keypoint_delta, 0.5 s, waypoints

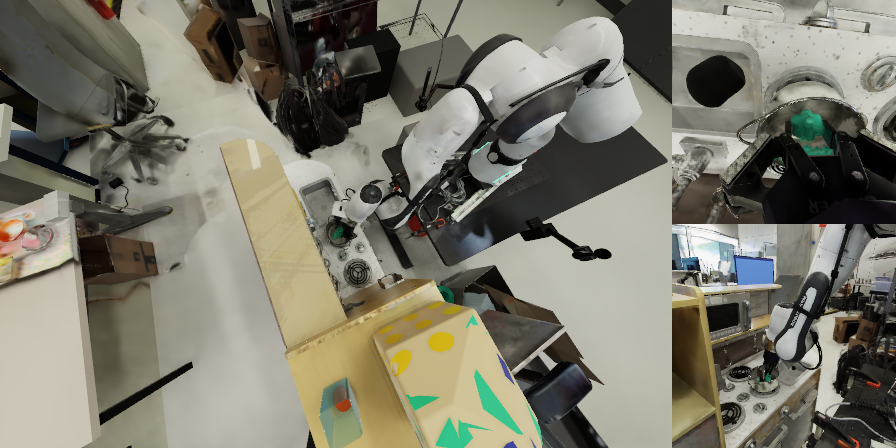R 16 858 207, -26 96 -12, 52 4 -86, 42. Camera 986, -1 96 27, 100 1 0

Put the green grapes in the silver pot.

R500500500516500464475497531
